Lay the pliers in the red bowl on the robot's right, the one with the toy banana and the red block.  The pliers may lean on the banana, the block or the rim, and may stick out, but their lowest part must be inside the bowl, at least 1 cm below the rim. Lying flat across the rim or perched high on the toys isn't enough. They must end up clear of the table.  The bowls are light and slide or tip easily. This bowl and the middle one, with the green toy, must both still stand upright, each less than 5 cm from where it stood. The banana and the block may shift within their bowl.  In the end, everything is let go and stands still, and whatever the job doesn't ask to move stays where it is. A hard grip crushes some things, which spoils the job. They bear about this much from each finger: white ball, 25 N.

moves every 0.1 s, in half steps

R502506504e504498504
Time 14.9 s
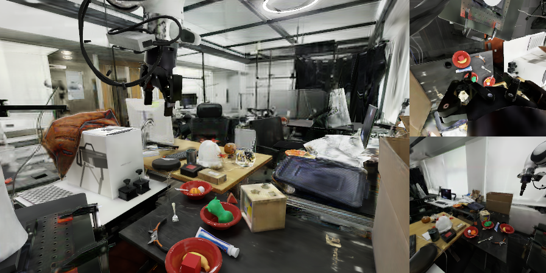C512 R466513385482596521431472567088e372415325

R510522517500494498500e518496514
R518546536497486494500e537492530
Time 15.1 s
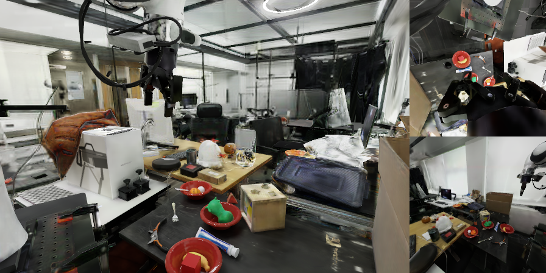C512 R466514385482596520431473567088e373415326

R528578559497476490500e562488552
R533610583495468488500e586486576
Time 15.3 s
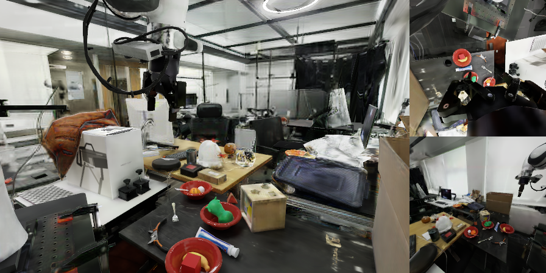C512 R468518389483597518426476563088e376414329

R530640599495460486500e607490600
R525668608492452485500e623500620
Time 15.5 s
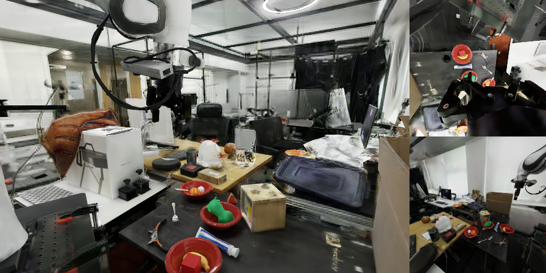C512 R470528396486598515420480556088e383413335

R515690611492446485500e630512635
R499708609492442485500e634528649
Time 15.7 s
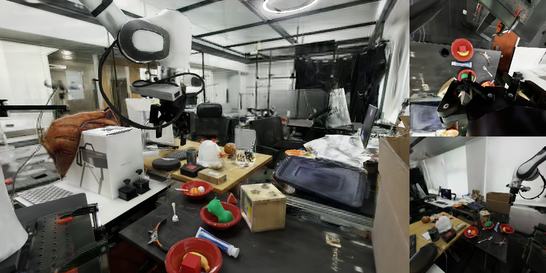C512 R470541404488599511412485545088e392413344

R482718602494438484500e631546658
R465724590495436486500e621564661
